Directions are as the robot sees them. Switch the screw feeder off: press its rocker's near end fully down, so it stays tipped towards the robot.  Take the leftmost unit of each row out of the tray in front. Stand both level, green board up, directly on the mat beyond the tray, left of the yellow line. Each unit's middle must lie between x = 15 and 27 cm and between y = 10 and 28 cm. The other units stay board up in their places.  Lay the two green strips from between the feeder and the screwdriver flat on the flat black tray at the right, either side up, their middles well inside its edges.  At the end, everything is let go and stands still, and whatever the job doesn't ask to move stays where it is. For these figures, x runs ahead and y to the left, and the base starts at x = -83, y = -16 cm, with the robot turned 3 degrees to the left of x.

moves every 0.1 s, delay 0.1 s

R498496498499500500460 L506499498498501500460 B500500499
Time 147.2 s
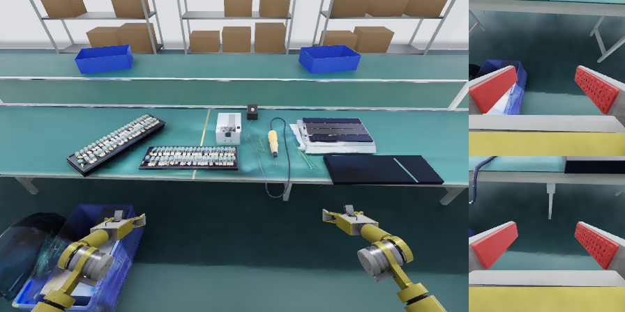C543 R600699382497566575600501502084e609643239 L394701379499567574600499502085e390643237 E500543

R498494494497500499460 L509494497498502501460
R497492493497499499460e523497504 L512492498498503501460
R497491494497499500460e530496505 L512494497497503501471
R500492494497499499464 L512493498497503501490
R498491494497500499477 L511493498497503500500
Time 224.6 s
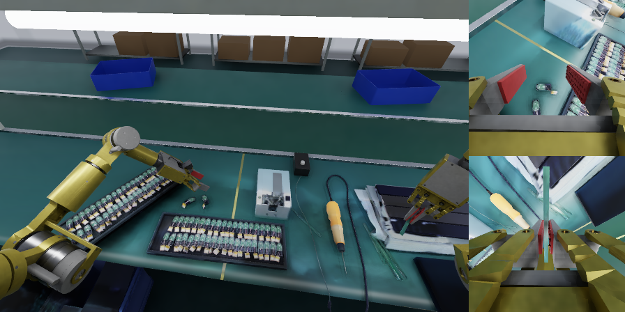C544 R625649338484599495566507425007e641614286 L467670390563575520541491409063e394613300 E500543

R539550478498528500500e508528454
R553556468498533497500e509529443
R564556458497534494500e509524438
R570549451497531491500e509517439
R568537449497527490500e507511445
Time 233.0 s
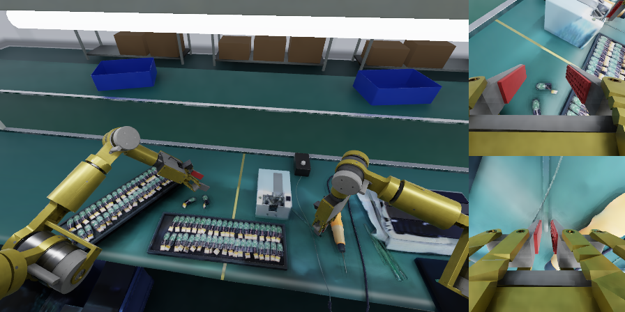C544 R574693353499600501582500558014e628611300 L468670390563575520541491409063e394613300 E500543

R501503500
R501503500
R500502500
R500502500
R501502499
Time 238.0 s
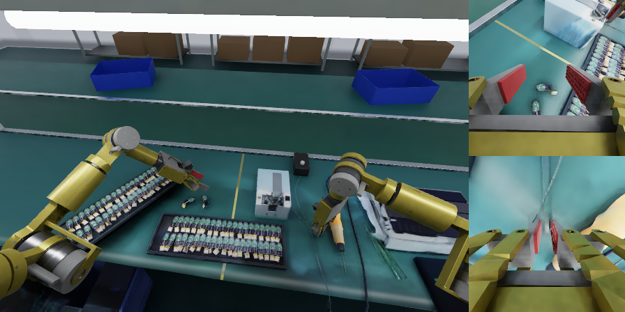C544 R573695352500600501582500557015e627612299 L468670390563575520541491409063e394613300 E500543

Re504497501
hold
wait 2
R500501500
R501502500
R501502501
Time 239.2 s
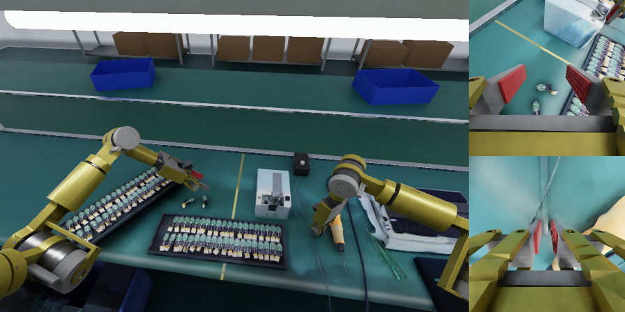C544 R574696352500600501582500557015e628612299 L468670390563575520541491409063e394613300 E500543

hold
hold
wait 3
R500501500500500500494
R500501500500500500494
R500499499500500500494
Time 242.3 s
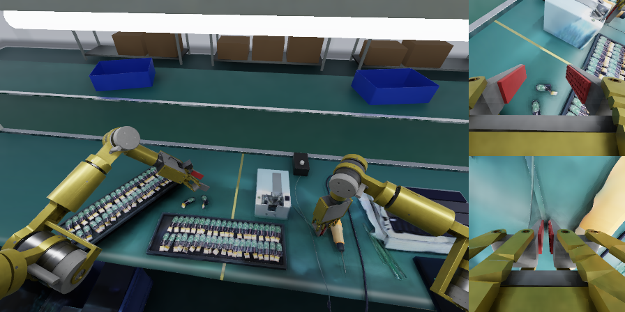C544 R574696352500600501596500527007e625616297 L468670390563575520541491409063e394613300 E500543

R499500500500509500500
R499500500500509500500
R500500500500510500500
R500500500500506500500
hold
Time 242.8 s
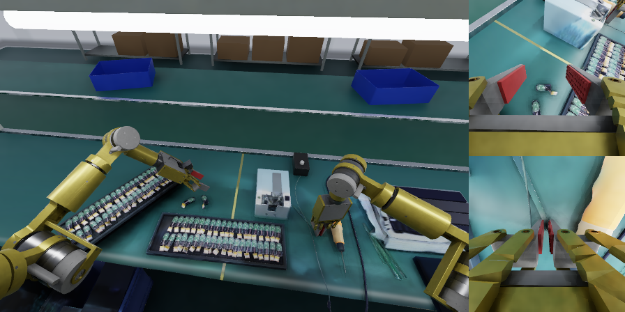C544 R574696352500600501600500510007e623618296 L468670390563575520541491409063e394613300 E500543

hold
hold
R500495500
R500491500
R499493501500491500509
R499497502500483500509
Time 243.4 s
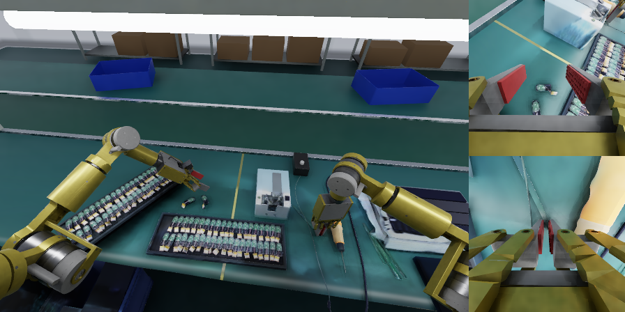C544 R574694352500600500599500512008e623618296 L468670390563575520541491409063e394613300 E500543

R500499503500482500508
R501499503500482500500
R501499502500490500500
R500500502500490500500
R499500502500484500500
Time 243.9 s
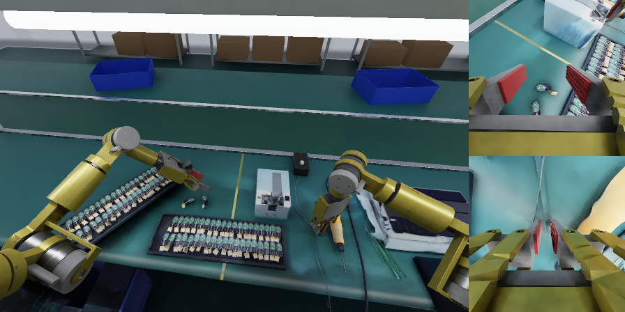C544 R573693353500600500593500537015e625615298 L468670390563575520541491409063e394613300 E500543

R501499501500490500500
R501500501
R500502500
R500502500
R500502500
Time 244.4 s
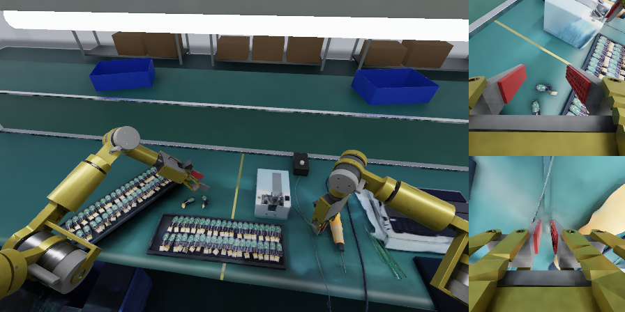C544 R573694354499600501587500550015e626613299 L468670390563575520541491409063e394613300 E500543

R500502500
R500502500e503496502
R500502500e503496502
hold
hold
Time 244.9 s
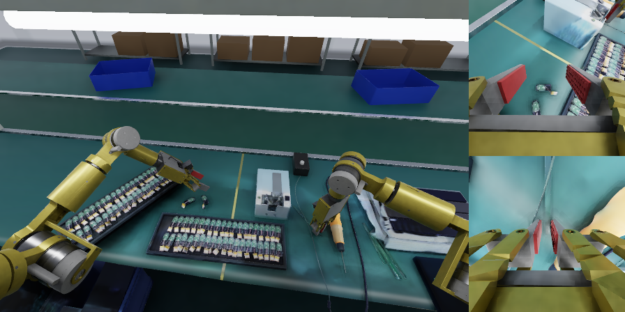C544 R573695353499600500587500550015e626613299 L468670390563575520541491409063e394613300 E500543

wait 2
R500501500
R500502500
R501503500
R501503501
hold
R500501500
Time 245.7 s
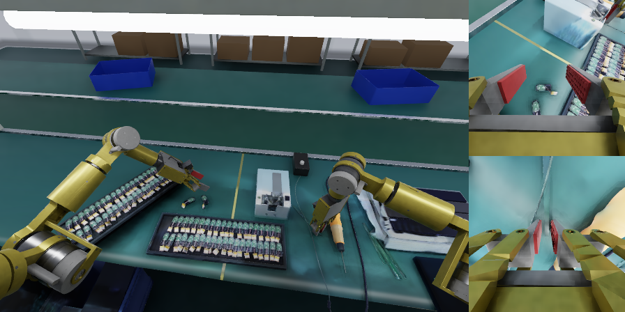C544 R573696354499600501587500550015e626613299 L468670390563575520541491409063e394613300 E500543

R500502500
hold
hold
R500501500
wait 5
R500501500
R500501500500500500493
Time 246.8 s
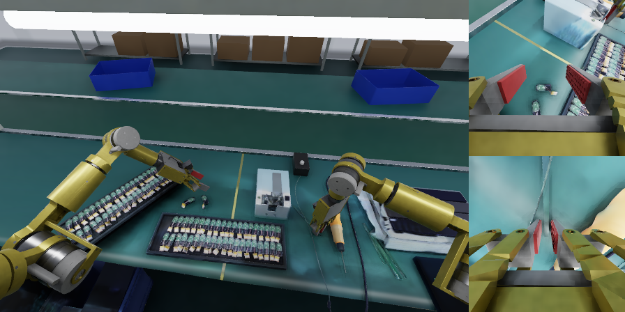C544 R573696354499600501587500549015e626613299 L468670390563575520541491409063e394613300 E500543

R500501500500500500493
R500501500500500500494
R503503499
R501500498
hold
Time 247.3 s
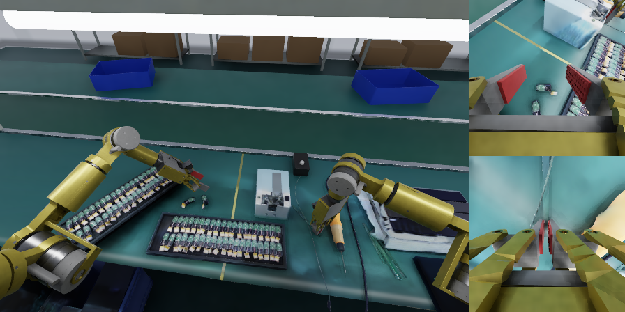C544 R573696354499600501587501550006e626613299 L468670390563575520541491409063e394613300 E500543

hold
hold
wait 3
R500500500500500500511
R500500500500500500511
R500500500500500500509
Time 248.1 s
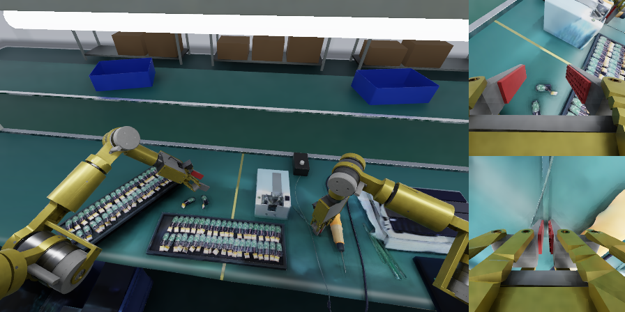C544 R573696354499600501587500550010e626613299 L468670390563575520541491409063e394613300 E500543

hold
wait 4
R500500500
R500501500500505500500
R500500500500509500500
R500500500500510500500
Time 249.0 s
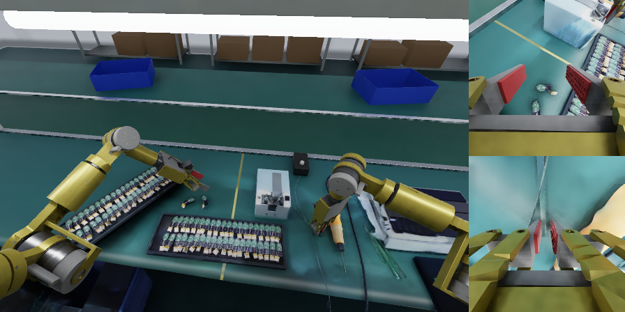C544 R574696354500600501589500545014e626613299 L468670390563575520541491409063e394613300 E500543

R500500500500511500500
R500500500500511500500
R499500500500510500500
R499500500500509500500
R499500500500508500500e493508496
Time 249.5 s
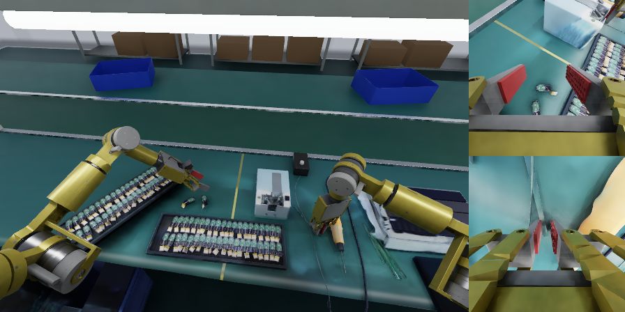C544 R574696354500600501596500527014e625615298 L468670390563575520541491409063e394613300 E500543

R500500500500508500500e493508495
R499501500500508500500
R499500501500507500500
R499500500500507500500
R500500500500508500500
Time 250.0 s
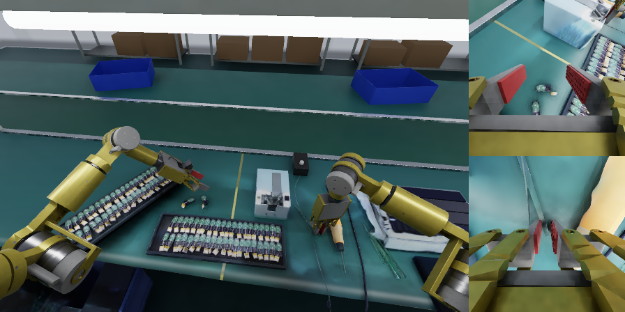C544 R574696354500600500599500514015e622617296 L468670390563575520541491409063e394613300 E500543

R500500500500508500500
R500500501500508500500
R500500501501508500500
R499500501501508500500
R500500500500507500500
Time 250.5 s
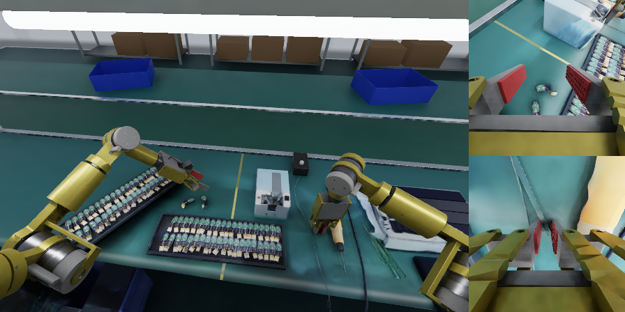C544 R574696354500600501600500499015e621619296 L468670390563575520540491409063e394613300 E500543

R500500500500507500500
R500500500500508500500
R500500500500508500500
R500500500500508500500
R500500500500504501500
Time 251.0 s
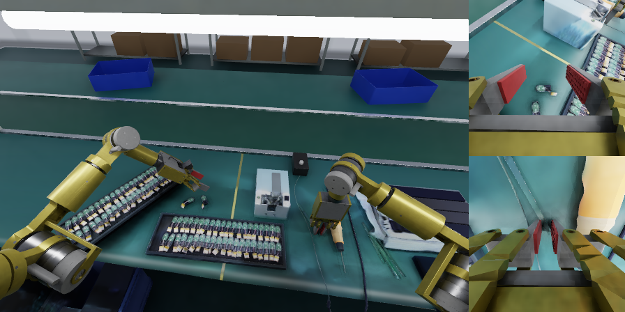C544 R574696354500600500599500485015e620620295 L468670390563575520541491409063e394613300 E500543

hold
hold
hold
hold
R500495501
R500490501
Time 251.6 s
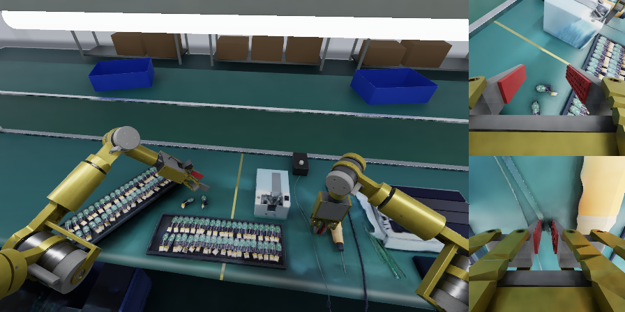C544 R574696354500600500599500483015e620620295 L468670390563575520541491409063e394613300 E500543

R498493506500494500500
R497497512500488500500
R498498510500491499500
R498499509501492499500
R497499510501490500500
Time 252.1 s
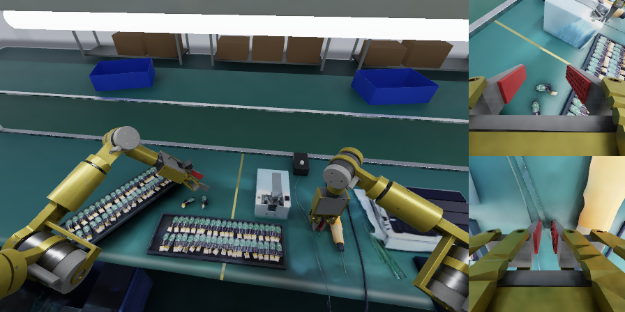C544 R573694356500600500600500494015e619617298 L468670390563575520541491409063e394613300 E500543

R498499509500490500500
R499499506500495500500
R499499506500496500500
R498499507500493500500
R498498507500493500500
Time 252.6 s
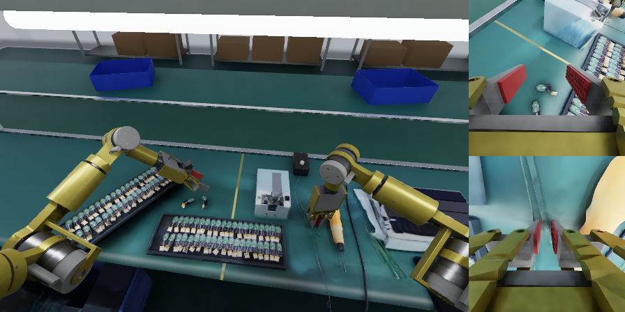C544 R572694361500600500599500510015e618614301 L468670390563575520541491409063e394613300 E500543

R498499506500494500500
R499499505500495500500
R499499505500495500500
R499499505500495500500
R499499505500496500500
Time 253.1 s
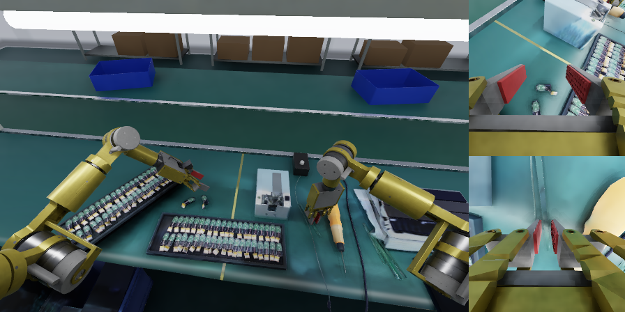C544 R571694363500600500598500521015e617612303 L468670390563575520541491409063e394613300 E500543

R499499504501496500500
R499499503501496500500
R499500503500497500500
R499500504500497500500
R500499503
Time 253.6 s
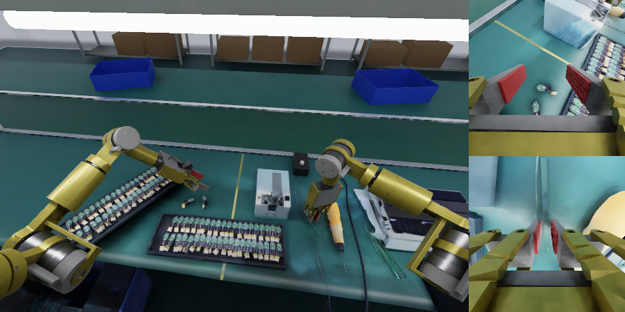C544 R570694365500600501596500528015e616610304 L468670390563575520541491409063e394613300 E500543

R500499503500498500500
hold
R500501501
R500502500
R500502500e502496502
